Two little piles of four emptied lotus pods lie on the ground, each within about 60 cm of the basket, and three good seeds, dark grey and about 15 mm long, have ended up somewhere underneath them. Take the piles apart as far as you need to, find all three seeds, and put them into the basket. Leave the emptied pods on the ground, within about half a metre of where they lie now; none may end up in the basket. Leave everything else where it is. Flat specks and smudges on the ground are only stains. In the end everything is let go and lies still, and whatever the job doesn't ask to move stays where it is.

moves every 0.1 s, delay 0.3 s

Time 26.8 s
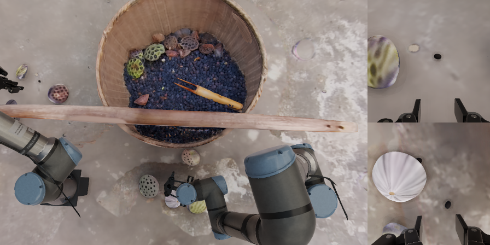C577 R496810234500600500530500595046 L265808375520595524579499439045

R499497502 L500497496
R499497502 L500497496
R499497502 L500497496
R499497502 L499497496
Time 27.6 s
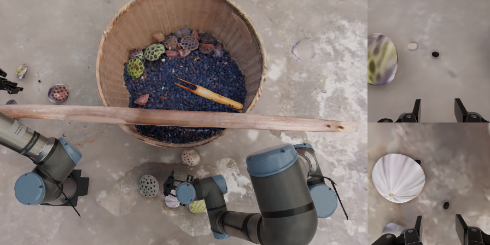C577 R496809235500600500530500595046 L265807373520595524579499439045

hold
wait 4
R496505501500501500460 L503501503499501500500
R492509502500502500460 L505501505500503500500
R488513503500502500460 L506501507500504500500
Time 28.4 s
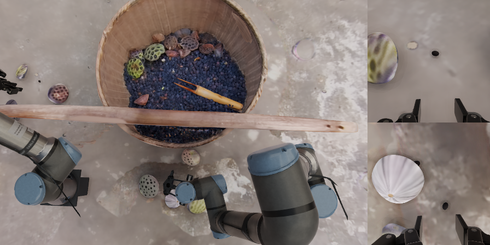C577 R495808235500600500530500595046 L264807372520595524579499439045

R486516504500503500490 L508501510500505500500
R487515504500502500470 L507501509500504499500
R487516505500502500486 L508502509500504499500
R486516505500503500494 L508502509501505499500
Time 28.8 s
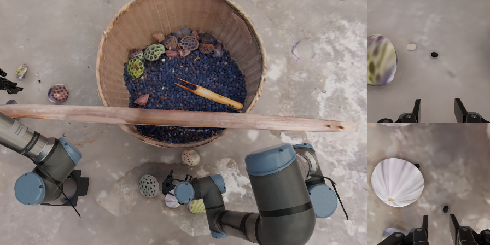C577 R494810236500600500531500595022 L265807373521595524578499438045

R485517505500503500494 L508502510501505499500
R485518505500503500500 L509502511501505499500
R487516505 L508501509501505499500
R490517504500503500500 L510503511501506499500
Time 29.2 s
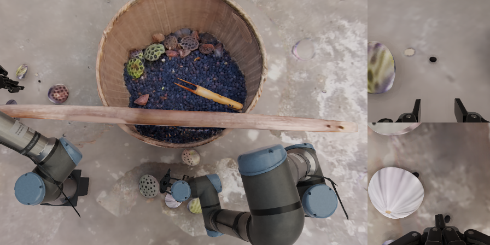C577 R490813237500600500533500594000 L267807375522595523576498435045

R492518504 L511505514501507499500
R493520503500503500500 L513506516501508499500
R494522503500503500500 L515507518502509499500
R495521503500503500500 L515507517502509499500
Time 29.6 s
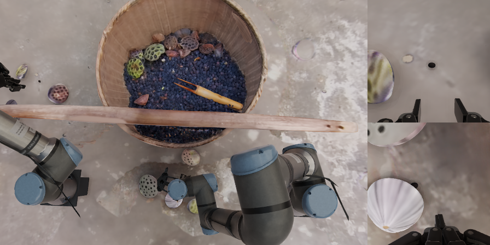C577 R487817238500600500535500594000 L268807377523594523573498432045

R497518502 L515509517502509499500
R498515501 L515511517501509499500
R499513499 L515512517501509499500
R499512498 L515513517501509499500
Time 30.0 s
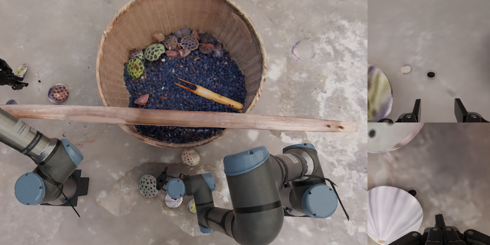C577 R485821239500600500537500593000 L272808381526594522568499427045

R499511498 L514513517501509499500
R497509492 L513513515502508499500
R495506487 L512512514501507499500
R494504482 L511512513501506499500
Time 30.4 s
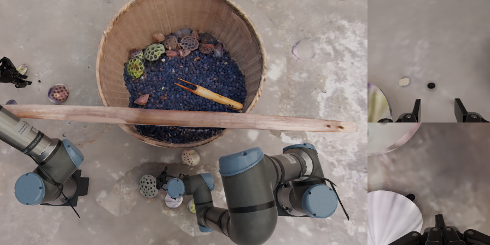C577 R485824239500600500538500592000 L275811385528594521562499422045

R493503479 L510512512501506499500
R492503478 L510512511501506499500
R494503480 L509510510501505499500
R493503480 L507507507501504499500
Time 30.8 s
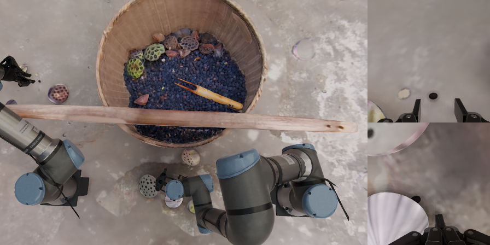C577 R484825236499600500538500592000 L278813388530593521558500418045

R493502480 L505505505
R493502478 L503503503
R492502477 L502502502
R492502477 L501502502
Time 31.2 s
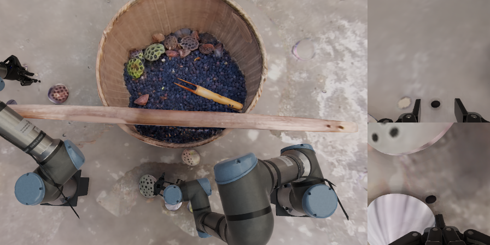C577 R482826232499600500538500592000 L279815390531593520554500416045

R494502480 L501502501
R496497488
R498493496
R499489502
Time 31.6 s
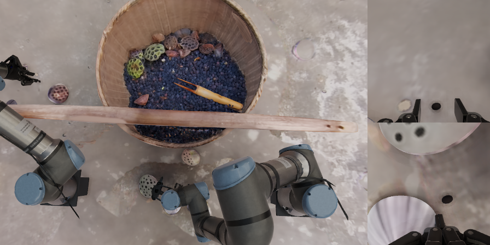C577 R479826227499600500538500592000 L280816390532593520553500415045

R499485505
R499484507
R500486507
R500489508500500499540
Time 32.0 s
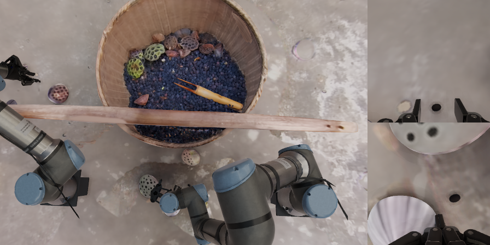C577 R479824225500600500538500592000 L280816391532593520553500415045

R499491508500500499540
R498493508500500499540
R496493508500500500540
R496494507500500500530
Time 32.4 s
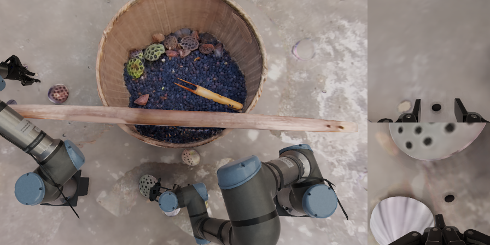C577 R478821226500600500538500592000 L280816391532593520553500415045

R496494507500500500514
R496495506500500500506
R497496506500500500506
R497496505
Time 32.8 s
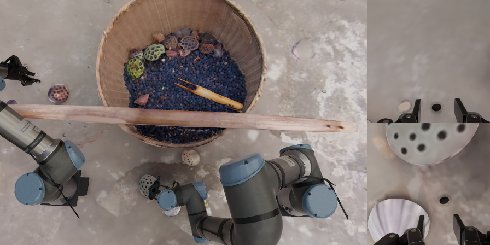C577 R478819228500600500538500592040 L280816391532593520553500415045

R497497504
R498497504
R498497504
R498497503
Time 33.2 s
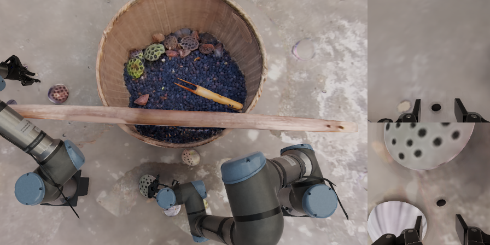C577 R477818230500600500538500592046 L280816391532593520553500415045

R498497503
R498498503
R498498503
R498498503
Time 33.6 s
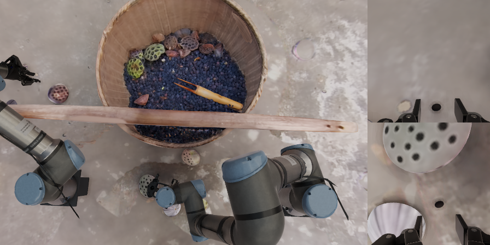C577 R476817231500600500538500592046 L280816391532593520553500415045

R498498503
R498498503
R498498503
R498497503
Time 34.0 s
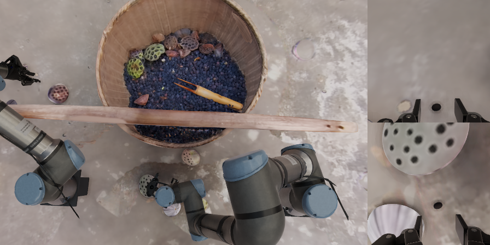C577 R476817232500600500538500592046 L280816391532593520553500415045

R499498502
R499498502
hold
hold
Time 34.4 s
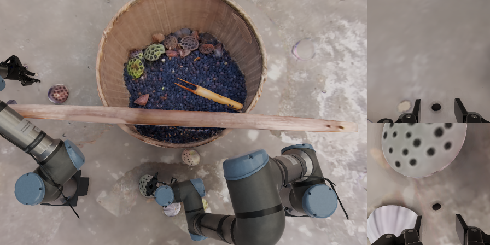C577 R475816232500600500538500592046 L280816391532593520553500415045

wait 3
R499506500500506500486 L500504500500500500486
R498512499500512500486 L500509500500500500486
R498517499500517500486 L500513500500500500486
R498522500500520500490 L500517500
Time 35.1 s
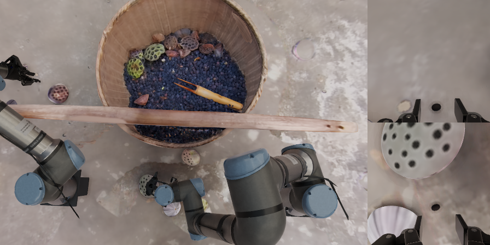C577 R475816233500600500538500592046 L280816391532593520553500415045

R498524500500522500500 L500519500
R498525500500522500500 L500519500
R498523500500517500500 L500518500
R499521500500511500500 L500517500
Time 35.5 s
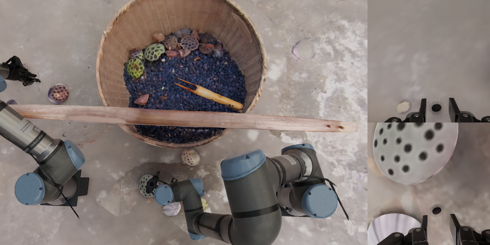C577 R475819233500600500549500587031 L280819391532593520553500415031

R500517500500506500500 L500515500
R500514500500503500500 L500513500
R501511500 L500510500
R501509500 L500507500
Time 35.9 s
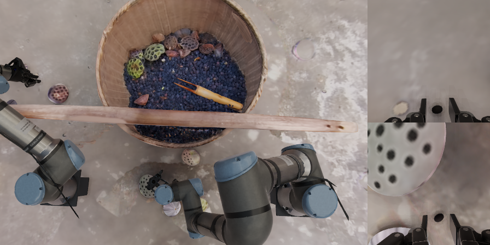C577 R474824233500600500561500579031 L280823391532593520553500415031

R501506500 L500505500
R501504500 L500503500
R501503500500500500468 L500502500500500500468
R501503500500500500468 L500501500500500500468
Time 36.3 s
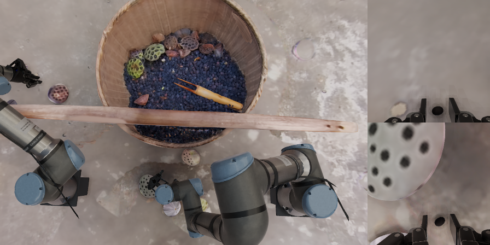C577 R474826233500600500563500578031 L280825391532593520553500415031

R501502500500500500468 L500500500500500500468
hold
R501501500500500499484 L500499500500500500484
R501501500500500499487 L500499500500500500486
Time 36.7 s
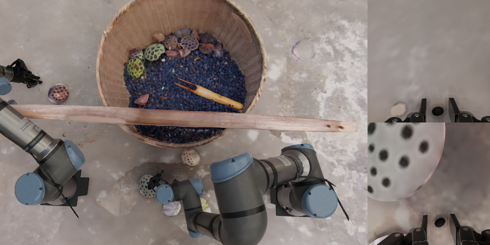C577 R474827233500600500563500578024 L280826391532593520553500415023

R500500500500500499487 L500499500500500500486
R500500500500500500487 L500499500500500500486
hold
hold
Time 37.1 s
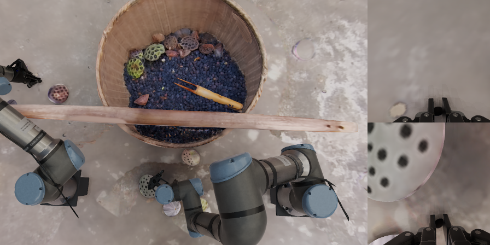C577 R474827233500600500563500578013 L280826391532593520553500415014

hold
hold
R500496500 L500496500
R500493500 L500493500
R500487500 L501488500
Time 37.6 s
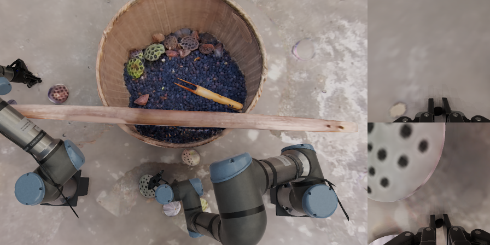C577 R474827233500600500563500578013 L280826391532593520553500415014

R500481500 L501484499
R499477500 L501480499
R499475500 L501478500
R499474500 L501477500
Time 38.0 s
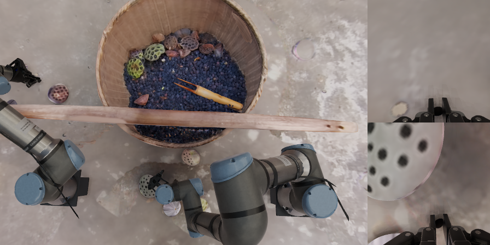C577 R474826233500600500563500578013 L280824391532593520553500415014

R500474500 L500476500
R500473500 L501476500
R500473500 L501476499
R500479500 L501482499
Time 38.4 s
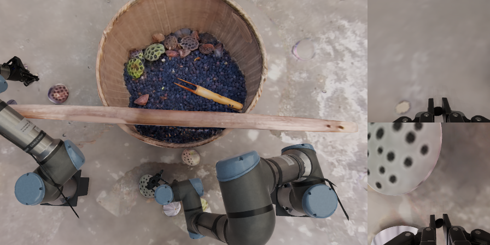C577 R474821233500600500563500578013 L280819391532593520553500415014

R500485500 L501488499
R500491500 L501493500
R500495500 L500497500
R499497500
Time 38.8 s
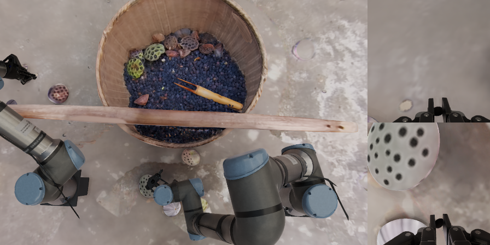C577 R474815233500600500563500578013 L280813391532593520553500415014

hold
hold
hold
hold
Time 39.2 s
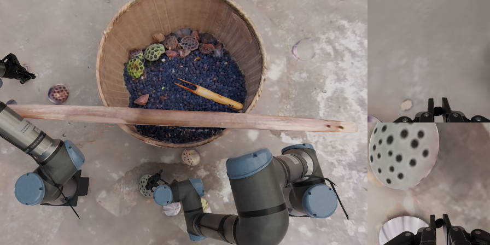C577 R474814233500600500563500578013 L280812391532593520553500415014

L505497504
L518484516497500501490
L540464534495500502490
L570437553492501504490
L603409568489501506490
L590421556491501505490
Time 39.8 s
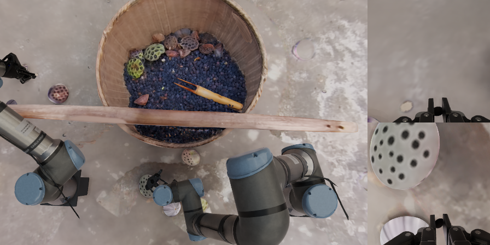C577 R474813233500600500563500578013 L281811392532593519553499415014

L617401558490501507490
L590424540493501505490
L623400540492501507490
L597421528494501506490
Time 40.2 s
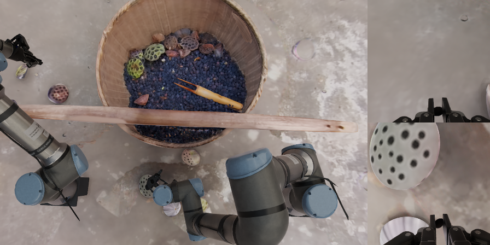C577 R474814233500600500563500578013 L301794406529595512553495415014

L633394523494501508490
L605416514496501507490
L579437508497500505490
L609413499497500507490
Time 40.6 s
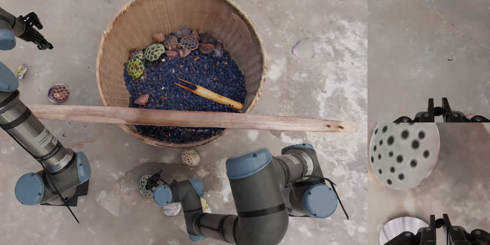C577 R474814233500600500563500578013 L326773415524597505553492415014

L585432497498500506490
L626398483498500509490
L601418483498500507490
L576438485499500505490
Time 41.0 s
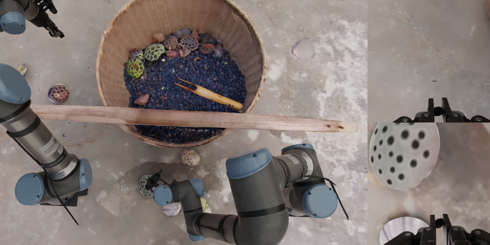C577 R474814233500600500563500578013 L350754418519598502553492415014

L599417469500500507490
L576436474500500505490
L605409454501500507490
L582428461501500506490
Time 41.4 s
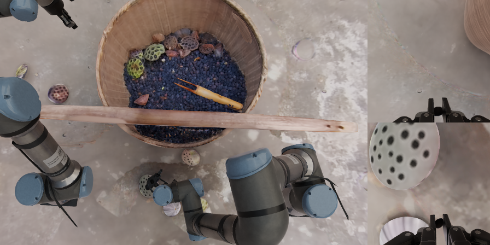C577 R474814233500600500563500578013 L375735415513599500553493416014

L596413444502499507490
L572434455501499505490
L576427444502499506490
L570429442502500505490
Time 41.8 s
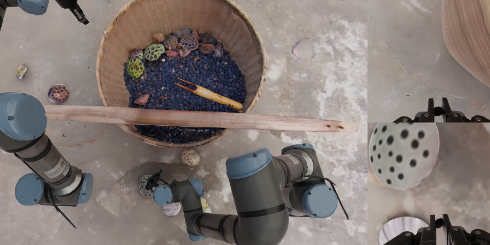C577 R474814233500600500563500578013 L396717407508600501553496416014

L559439448502500504490
L542456461502500503490
L525472475
L513485486
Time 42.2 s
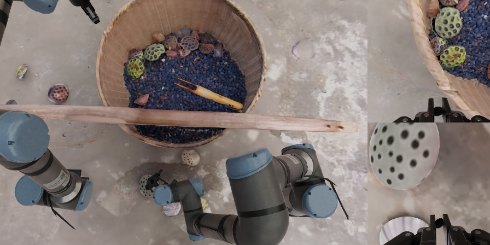C577 R474814233500600500563500578013 L415699394503600502554500416014

L506492493
L503496496
L502497498
L501498499
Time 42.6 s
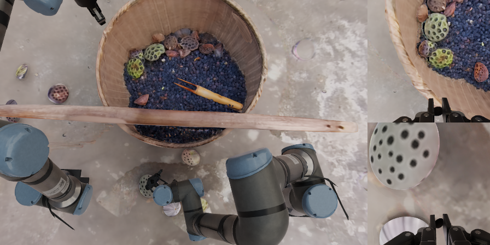C577 R474814233500600500563500578013 L422691387501600503554502416014

hold
hold
hold
hold
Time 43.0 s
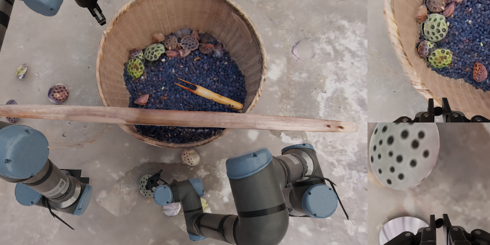C577 R474814233500600500563500578013 L423690386501600503554502416014

hold
L510519504499500501490
L538566510497500505490
L575633510495500510490
L570625508495500509490
L556601504496500507490
L573637490496500510490
L557608489497500508490
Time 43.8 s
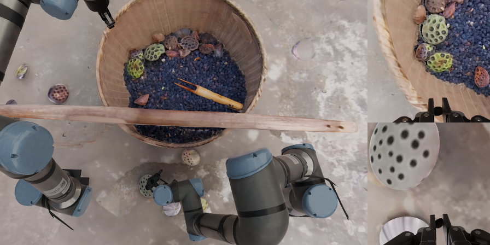C577 R474814233500600500563500578013 L431703388498600502554503416014

L577656471497500512490
L560624473498500510490
L544594477498500508490
L547609465499500509490
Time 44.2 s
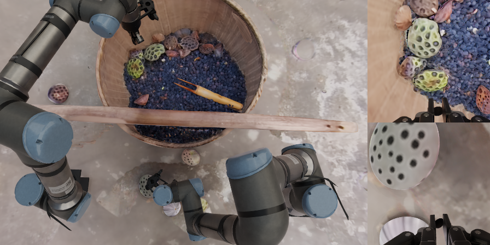C577 R474814233500600500563500578013 L447732388490600499554504416014

L541601464499501508490
L533583469499501507490
L522558477500501505490
L511534486500500503490
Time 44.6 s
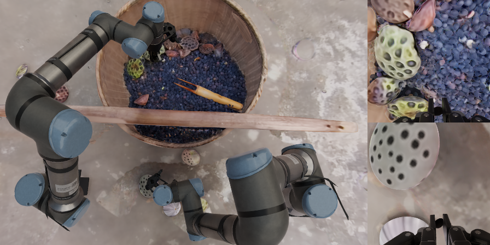C577 R474814233500600500563500578013 L460759382483598497553507416014

L505518492
L502510495
L501506497
L500504498
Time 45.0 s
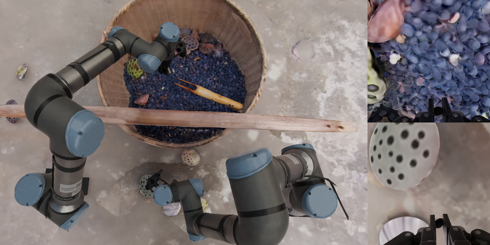C577 R474814233500600500563500578013 L467775376478598497552509415014

L500502499
hold
hold
hold
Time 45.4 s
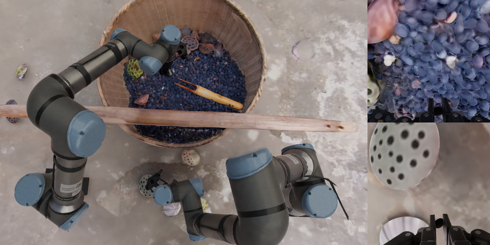C577 R474814233500600500563500578013 L467777375478597497553510416014

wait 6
L500497501500500500516
L500495501500500500516
L500495500500500500516
L500496500500500500516
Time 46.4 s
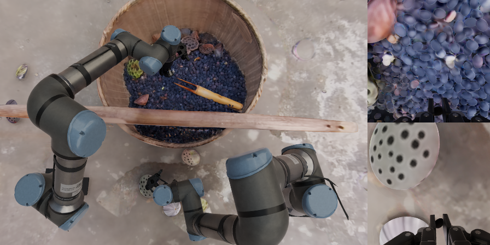C577 R474814233500600500563500578013 L467777375477597497553510416014

L500497500500500500507
hold
hold
hold
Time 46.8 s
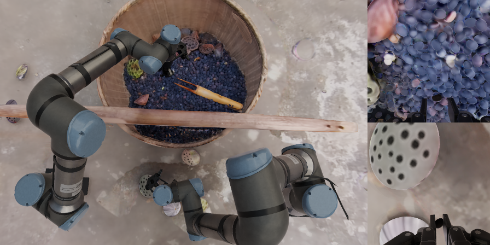C577 R474814233500600500563500578013 L467776375477597497553510415030

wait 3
L492481508500500498500
L471432526500500494500
L439365544501499489500
L443374540501499490500
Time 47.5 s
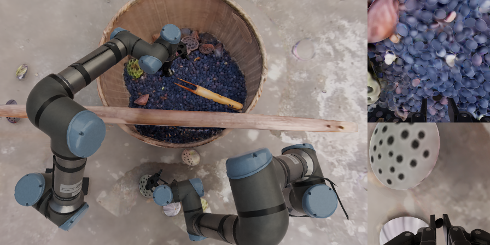C577 R474814233500600500563500578013 L467775375477597497553509415029

L453400530501499492500
L431366526502500489500
L445396517502500492500
L418351512504500488500
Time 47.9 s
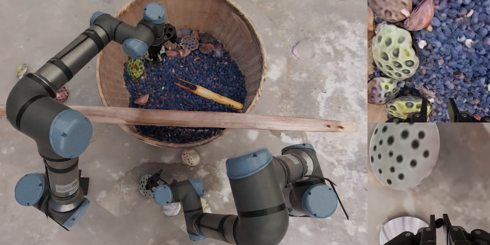C577 R474814233500600500563500578013 L457753383484599497554506416029

L435382506503500491500
L451412502503500493500
L443401493504500493500
L447409489504500493500
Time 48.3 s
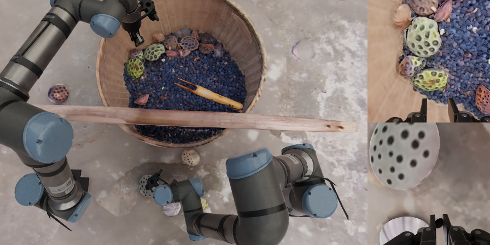C577 R474814233500600500563500578013 L442724388492600499554503416029

L457427490503500495500
L470449492502500496500
L483472495
L492487497
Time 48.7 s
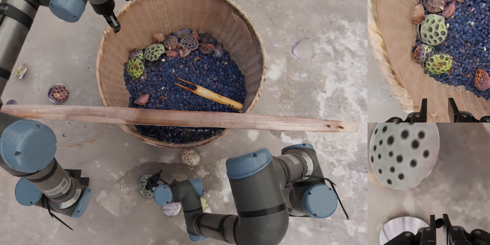C577 R474814233500600500563500578013 L429700388498600502554503416029

L496494499
L498498499
hold
hold
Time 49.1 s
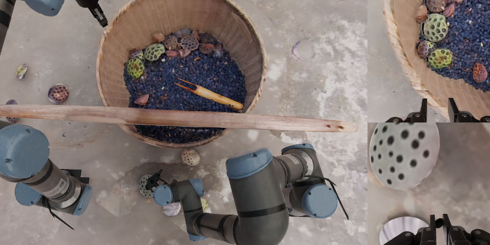C577 R474814233500600500563500578013 L423691386501600503554502416029

hold
hold
hold
hold
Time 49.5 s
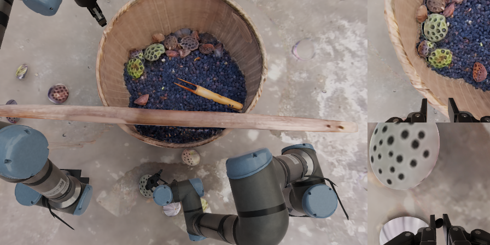C577 R474814233500600500563500578013 L423690386501600503554502416029

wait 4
R496489501499501500490
R485459504497502502490
R471415510493504505490
R462364518490505509490
R468379517491505508490
R474347524490505510490
R484383519492504508490
R493355525491505509490
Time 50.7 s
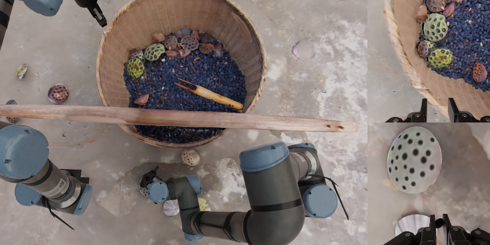C577 R468797235497600496565505576013 L423691386501600503554502416029

R498389519493503507490
R508368524492504509490
R509401518494503507490
R516394519494503507490
